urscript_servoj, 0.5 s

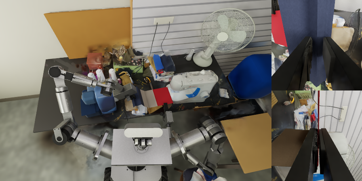R joints 71 -100 -127 -117 -95 48 -5, 290 -224 161, 100 2 0, 0 -1 100, 3. L joints -42 56 16 -117 -110 41 65, 310 40 263, 9 -45 -89, -17 87 -46, 16. Camera -157 48 1233, 48 -3 -88, -1 -100 2
servoj([1.2447, -1.7460, -2.2238, -2.0462, -1.6636, 0.8458, -0.0877]) # right
rq_move(245) # right
servoj([-0.7305, 0.9703, 0.2864, -2.0469, -1.9273, 0.7163, 1.1424]) # left
rq_move(200) # left

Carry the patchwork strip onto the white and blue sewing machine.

servoj([1.2320, -1.6919, -2.2774, -2.0331, -1.7006, 0.9513, -0.0255]) # right
rq_move(251) # right
servoj([-0.6558, 1.0221, 0.2909, -2.0438, -1.8257, 0.6681, 1.1126]) # left
rq_move(255) # left
